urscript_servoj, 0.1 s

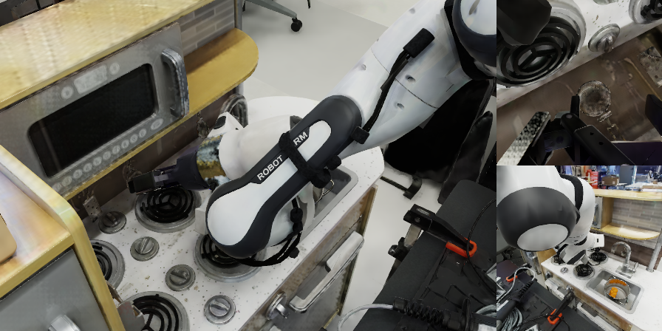R joints -28 84 35 -89 -19 209 -2, 774 79 168, 76 31 -57, 0 88 48, 68. Camera 241 400 804, 47 -53 -70, -75 -67 0
servoj([-0.4834, 1.4601, 0.6035, -1.5597, -0.3356, 3.6479, -0.0346])
rq_move(61)

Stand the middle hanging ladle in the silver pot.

servoj([-0.4961, 1.5067, 0.6192, -1.5083, -0.3509, 3.6708, -0.0312])
rq_move(60)
